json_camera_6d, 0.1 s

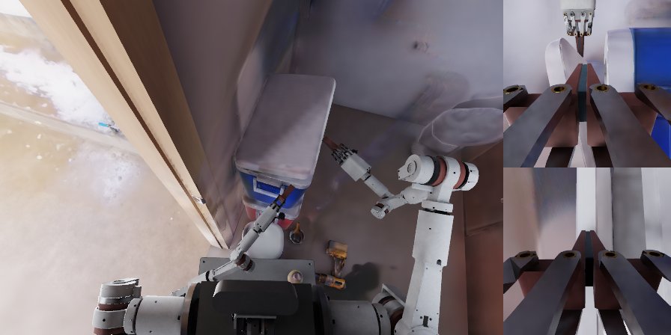R 298 -106 1027, -65 -70 28, -8 43 90, 0. L 148 82 988, 64 -73 22, 5 33 94, 0. Camera 1716, -2 -46 -89
{"right": {"position": [0.298, -0.106, 1.027], "rotation": [0.753, -0.566, 0.335, -0.075, 0.432, 0.899], "gripper": 0.000}, "left": {"position": [0.148, 0.082, 0.988], "rotation": [0.764, 0.593, -0.256, 0.055, 0.335, 0.941], "gripper": 0.000}}

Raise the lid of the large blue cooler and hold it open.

{"right": {"position": [0.298, -0.106, 1.027], "rotation": [0.753, -0.566, 0.335, -0.075, 0.432, 0.899], "gripper": 0.000}, "left": {"position": [0.152, 0.068, 0.991], "rotation": [0.764, 0.592, -0.257, 0.060, 0.332, 0.941], "gripper": 0.000}}
